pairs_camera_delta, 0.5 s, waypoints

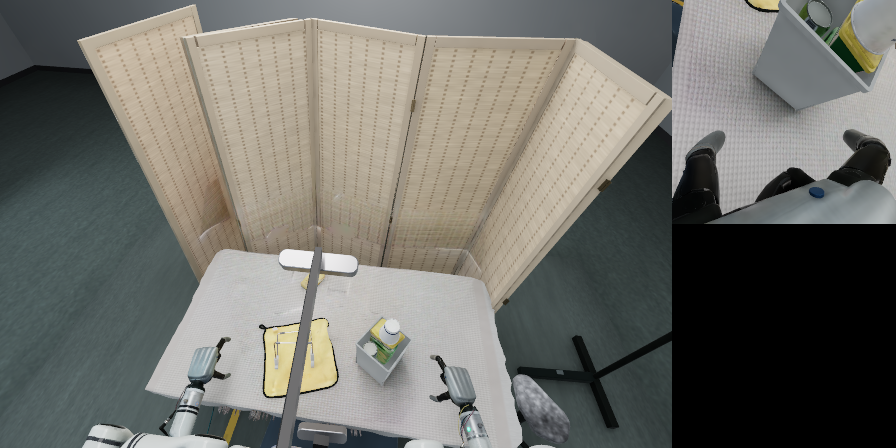R 325 513 1026, -47 24 85, 12 -94 33, 105, tips 15 61 147, 12 161 152, -3 82 90, -22 83 86, -36 84 75. L -379 465 1070, 48 20 86, -8 -96 26, 101, tips -3 62 145, 8 155 146, 17 78 86, 32 81 77, 49 80 70. Camera 1279, 1 -69 -72

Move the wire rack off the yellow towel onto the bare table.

R: grip=-1 | L: position x=+68 y=-6 z=+30 rotation rx=+1.1 ry=-3.3 rz=+5.7 grip=-34 thumb thumb_x=+0 thumb_y=+16 thumb_z=-7 index index_x=+2 index_y=-16 index_z=+2
